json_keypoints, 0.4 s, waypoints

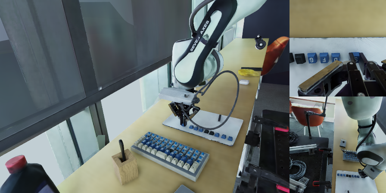R 617 -47 22, 1 0 -100, 100 -3 1, 14. Camera 352 557 450, 56 -72 -41, -81 -57 -9
{"arm": {"points": [615.7, -46.9, 141.6, 599.9, -46.8, 21.5, 634.0, -47.7, 21.8]}}

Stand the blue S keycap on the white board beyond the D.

{"arm": {"points": [615.9, -46.3, 140.6, 592.4, -46.0, 20.6, 639.9, -47.2, 20.6]}}
